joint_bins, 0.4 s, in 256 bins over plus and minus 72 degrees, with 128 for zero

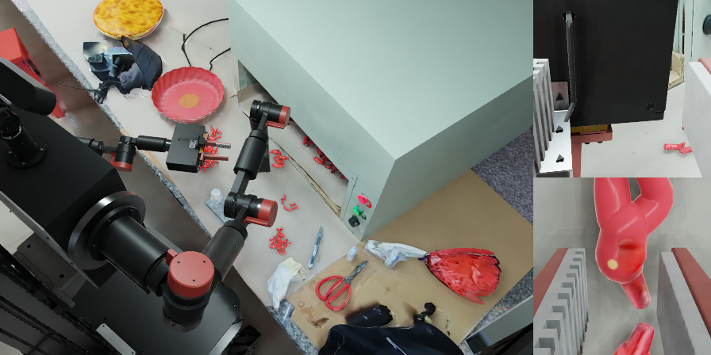R joints 158 -104 -105 -28 6 90 -111, 529 -131 29, 11 0 -99, 76 64 8, 18. L joints -92 -88 149 -88 16 -2 -15, 427 -66 151, 50 -86 -1, -86 -50 -6, 35. Camera -122 -639 1248, 43 33 -84, 61 -79 0

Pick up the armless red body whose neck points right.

128 128 128 131 128 126 128 67 128 128 128 128 128 128 128 124
